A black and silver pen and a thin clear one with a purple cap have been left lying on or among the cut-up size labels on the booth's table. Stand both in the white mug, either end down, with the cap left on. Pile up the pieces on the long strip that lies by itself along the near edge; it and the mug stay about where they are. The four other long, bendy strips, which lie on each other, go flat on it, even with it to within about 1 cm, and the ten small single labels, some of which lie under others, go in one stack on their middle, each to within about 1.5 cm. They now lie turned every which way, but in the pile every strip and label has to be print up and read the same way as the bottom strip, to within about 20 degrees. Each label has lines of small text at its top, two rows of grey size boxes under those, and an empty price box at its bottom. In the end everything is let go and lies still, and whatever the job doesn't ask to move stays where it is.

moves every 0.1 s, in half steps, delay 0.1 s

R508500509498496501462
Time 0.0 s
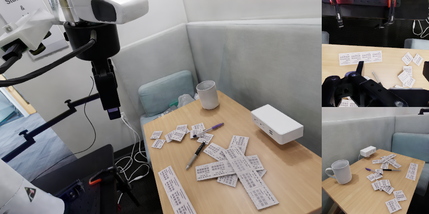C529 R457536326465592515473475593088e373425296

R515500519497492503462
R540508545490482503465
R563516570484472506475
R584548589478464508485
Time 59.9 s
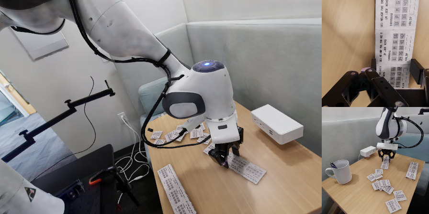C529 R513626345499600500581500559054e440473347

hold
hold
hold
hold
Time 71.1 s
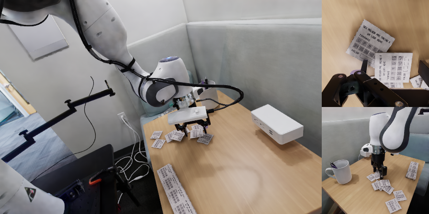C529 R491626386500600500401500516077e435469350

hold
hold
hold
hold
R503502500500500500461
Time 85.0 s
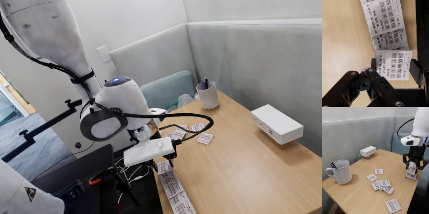C529 R458617341499600500401499486054e431448329

R524508413503456497490
R519518438502466499490
R513526469502478499490
R507532489500486497490
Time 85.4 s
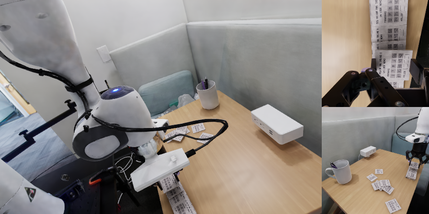C529 R461617329498600501405499469054e435449320

R509530498500492497490
R510528500
R513522500
R514516501
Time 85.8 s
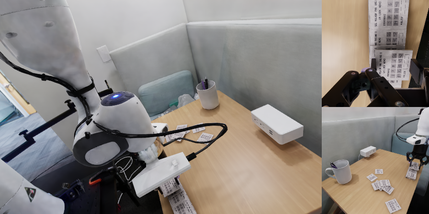C529 R460620329498600501406499467054e438451319

R514514499
R513512500
R512510498
R507508499
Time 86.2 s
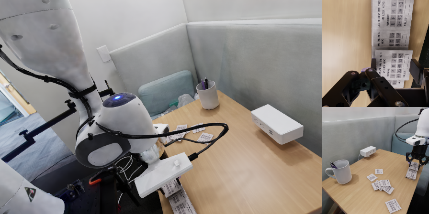C529 R461621329499600501406499465054e439452320

R503504500
hold
hold
hold
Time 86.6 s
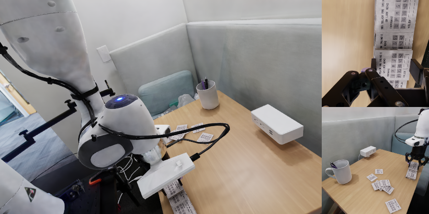C529 R462622328499600501407500464054e439453320

hold
R498496501500502500524
R498494501500502500524
R505484512500502500524
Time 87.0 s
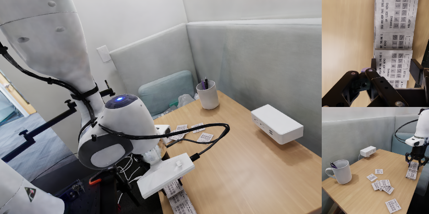C529 R462622329499600501406500465062e439453321

R511472522500504500515
R526462557500508500505
R539458585498510501500
R549464613498514504500
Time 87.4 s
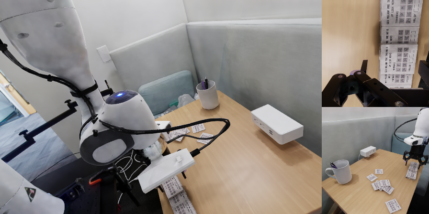C529 R465619334501600501406502467077e437452323

R553474630498518504500
R556484638499520506500
R556494638499520506500
R556500635499520506500
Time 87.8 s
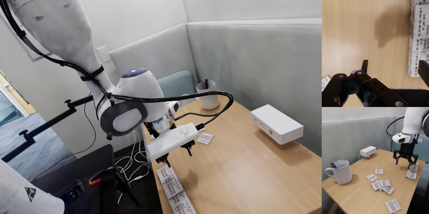C529 R474615353502600501403502475077e433450331

R558508634499520506500
R558516631498520507500
R561522628497520505500
R563538627497520505500
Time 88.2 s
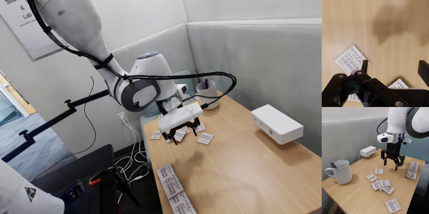C529 R483614373502600501401502483077e431454339

R561552628497520505500
R553566612497518505500
R547574598498516507500
R532572567498512507500
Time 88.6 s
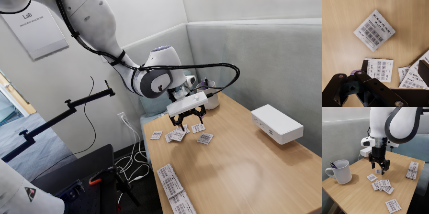C529 R492619391503600501400503491077e433463348

R521564542498510507500
R509548521498506507500
R502534512498504507500
R498520507499504506500
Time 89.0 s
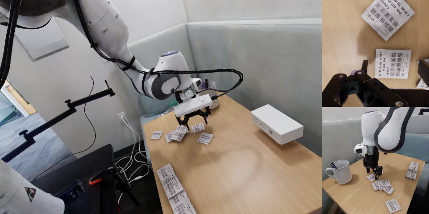C529 R495626395503600500400503494077e435471352

R494512505499504506500
R491508505499504506500
R491508505499502506500
R490508503499502506500
R490508503499502506500
